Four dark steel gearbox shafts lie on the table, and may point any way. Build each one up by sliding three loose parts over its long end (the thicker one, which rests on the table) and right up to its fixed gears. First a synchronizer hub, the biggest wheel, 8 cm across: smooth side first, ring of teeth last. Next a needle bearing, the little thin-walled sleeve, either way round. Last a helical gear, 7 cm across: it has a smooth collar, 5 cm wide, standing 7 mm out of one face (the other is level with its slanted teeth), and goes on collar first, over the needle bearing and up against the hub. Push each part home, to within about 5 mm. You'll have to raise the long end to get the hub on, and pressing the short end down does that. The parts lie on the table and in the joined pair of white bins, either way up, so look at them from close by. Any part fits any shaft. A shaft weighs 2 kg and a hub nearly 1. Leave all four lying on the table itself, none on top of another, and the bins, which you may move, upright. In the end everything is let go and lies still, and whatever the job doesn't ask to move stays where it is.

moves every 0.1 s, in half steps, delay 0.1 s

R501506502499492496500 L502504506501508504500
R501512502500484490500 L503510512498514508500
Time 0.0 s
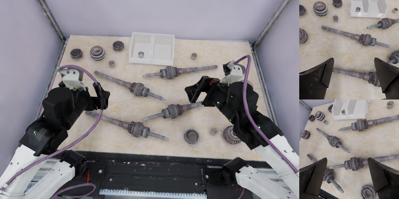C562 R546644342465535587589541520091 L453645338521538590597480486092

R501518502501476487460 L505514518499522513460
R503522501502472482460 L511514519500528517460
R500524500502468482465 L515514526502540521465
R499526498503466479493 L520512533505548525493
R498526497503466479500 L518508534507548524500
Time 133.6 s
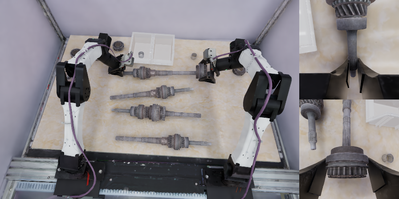C562 R563685389416552517506478597083 L467704398560580504493510401018

R492520510500502486490 L501518494494500506490
R491518511501504487490 L501518494494500506490
R488518511502504489490 L501518494494500506490
R488518511504504488490 L501518494494500506490
R491516511504504488490 L501518494494500506490
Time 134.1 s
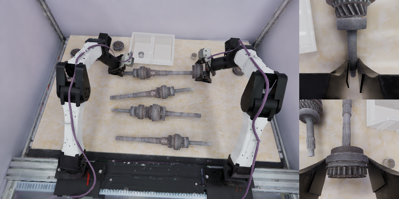C562 R557687390417553515505479598083 L467704398560580504493510401018

R500510510504504488490 L501518494494500506490
R502506511504504488490 L501518494494500506490
R504506509505502487490 L502518496494500506490
R500506507505502487490 L499518496494500506490
R501508504504502488490 L501518494494500506490
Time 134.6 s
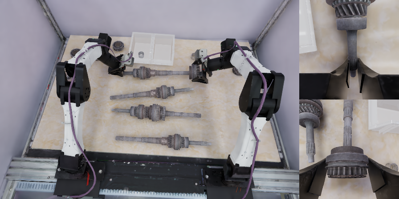C562 R555688390417553515504480598083 L467704398560580504493510401018

R504508502502502489490 L501518494494500506490
R508506502502502489490 L502518496494500506490
R515504504503504491490 L501518494494500506490
R515506504503504491490 L501518494494500506490
R515504504503504491490 L499518496494500506490
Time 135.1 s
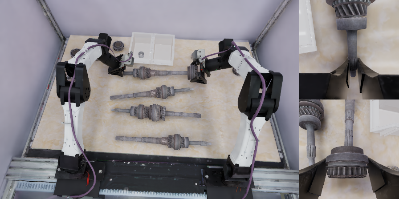C562 R553688389417554514503480598083 L467704398560580504493510401018

R515504504503504491490 L498518497494500506490
R514502507503502491490 L498518497494500506490
R514500507503502491490 L498518497496500505490
R512498507504502492490 L498518497496500505490
R509496506504502495490 L498518497496500505490
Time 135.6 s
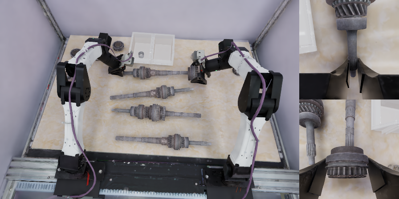C562 R554690389419556514504481598083 L467704398560580503493509401018

R506494506 L498518497496500505490
R502496503 L498516497
L496516498
L498516497
L498516497
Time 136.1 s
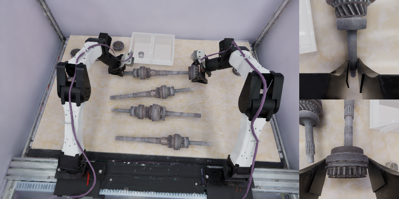C562 R555688390419557515504479598083 L467704398560580503493509401018

R480504506494502506490 L498516497
R459504511490506510490 L496516498
R434510513481510515490 L496516498
R410516513474510518490 L498516497
R394516521474508518490 L498516497
R379514529475506520490 L498516497
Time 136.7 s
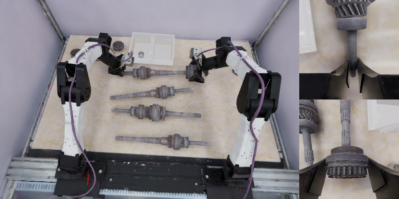C562 R550689391420557517511486598083 L467704398560580503493509401018

R401510528483502518490 L496516498
R408508531491502516490 L498516497
R413504535497502514490 L498516497
R403506535499500513490 L498516497
R390508534503498512490 L496516498
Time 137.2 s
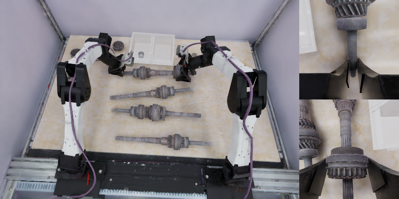C562 R534691392418555513514497599083 L467704398560580503493509401018

R386510529507496510490 L496516498
R394510526507496510490 L498516497
R414504529508496512490 L498516497
R430500528507498510490 L498516497
R439500527507498510490 L497516495
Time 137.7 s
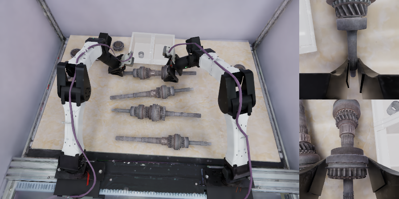C562 R520693393417555512513498599083 L467704398560580503492509401018

R441498528507498510490 L497516495
R440498529507498510490 L498516497
R435498529508496509490 L497516495
R434500528508496509490 L498516497
R437500528508496509490 L498516497
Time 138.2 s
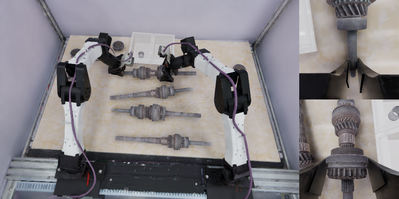C562 R514694394417555511513500599083 L467704398560580503492510401018

R447498526511498509490 L498516497
R452498525511498509490 L498516497
R454498524511496509490 L498516497
R451500524511496509490 L497516495
R451500524511494509490 L498516497
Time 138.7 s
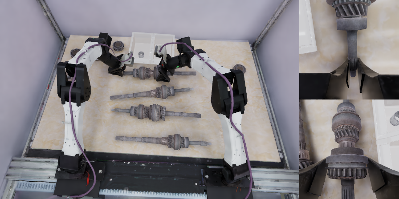C562 R511695394417555511513500599083 L467704398560580503492510401018

R455502519508494509490 L498516497
R458504514506494508490 L499516496
R465504512504494509490 L497516495
R467504512504494509490 L498516497
R467504512504494509490 L497516495
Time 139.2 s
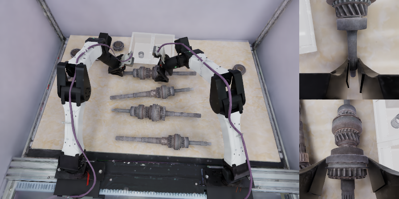C562 R509695394417555511513500599083 L467704398560580503492510401018

R467504512504494509490 L498516497
R469504511504494509490 L497516495
R469504511504494509490 L498516497
R472502509504496509490 L499516496
R481502508504498507490 L499516496
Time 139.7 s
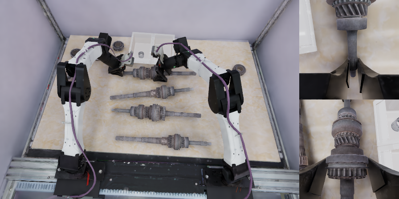C562 R507696394416554509511500599083 L467704398560580503492510401018

R493500507 L498516497
R496498508 L497516495
R496498508 L497516495
R496498505505498504490 L498516497
R496500505505498504490 L498516497
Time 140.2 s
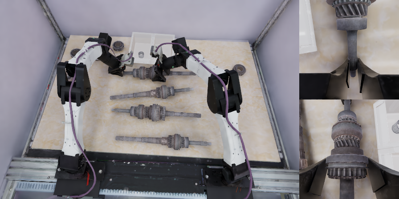C562 R506696395415552509512501599083 L467704398560580503492510401018

R496500505 L498516497
R496500505 L498516497
R496500505 L498516497
R496500505 L498516497
R498500504 L498516497
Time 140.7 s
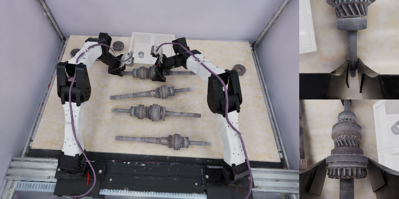C562 R506696395415551509511501599083 L467704398560580503493509401018

L499516496
L499516496
L499516496
R500504500501500497490 L499516496
R503508498496500498490 L499516496
R503508498498500497514 L499516496
R503508498498500497508 L499516496
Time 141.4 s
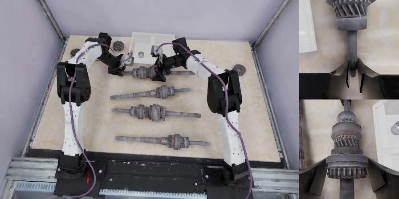C562 R506696395414551509511501599083 L467704398559580503493509401018

R503508498498500497507 L499516496
R525538490487508485500 L499516496
R545568481473514475500 L499516496
R550580474467516472500 L499516496
R546580469465516470500 L499518496
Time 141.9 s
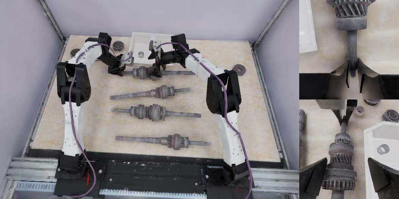C562 R499686399408538509505487599091 L467703398559580503493509401018

R544562468464516471500 L499512496
R540542466463516470500 L501506497498500504490
R548508475464522471500 L499504498499500506490
R554472487469526475500 L500500500
R549460491474524479500 L500502500502500506490
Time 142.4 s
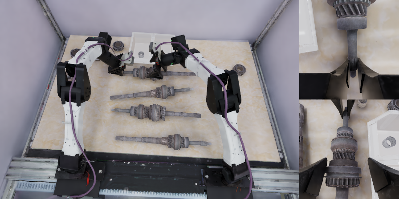C562 R502690397412546510509495599091 L467703398559581503493509401018

R564444502477526484500 L502500499501500509490
R578444508478530486500 L503498498502500511490
R589450510475532485500 L504494499502500513490
R598460513475534485500 L504494499502500513490
R598466516475534485500 L504494499502500513490
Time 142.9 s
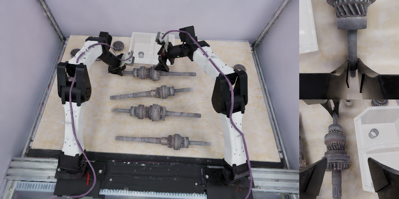C562 R511679403414547520520494598091 L467703398558582503492509401018

R597472514477532487500 L503498498501498509490
R570484501475526488500 L503496498
R572490502476526490500 L504496499
R575498504476528490500 L504496499
R588498513476530490500 L503496498
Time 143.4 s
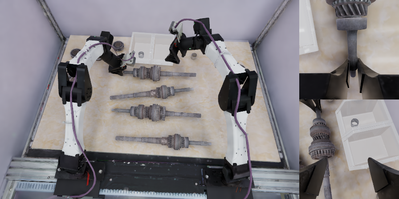C562 R526673412418548532533494594091 L467703398555583503491509401018

R574502506479526490500 L504496499
R578510512479528490462 L504496499
R579532514477528491463 L504496499
R587534521477530491472 L503496498
R569534516478526493500 L504496499
